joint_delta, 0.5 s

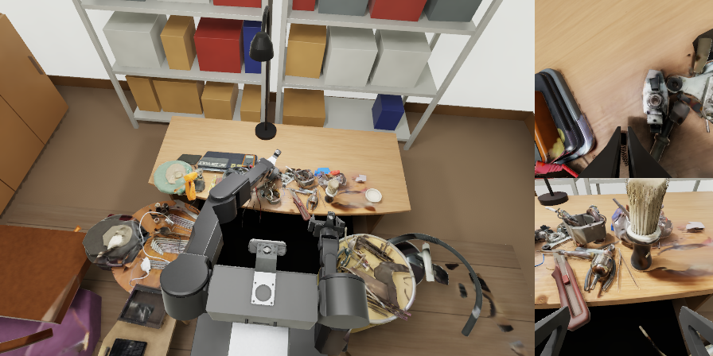R joints 5 4 -2 -105 -6 -1 32, 436 -230 78, 92 0 -39, -1 -100 -3, 99. L joints 66 3 -86 22 63 3 -44, 678 43 48, 48 -3 -88, -46 -86 -22, 6. Camera -190 -6 1283, 56 3 -83, 9 -100 2

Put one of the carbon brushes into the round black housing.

L493386515802490812414497
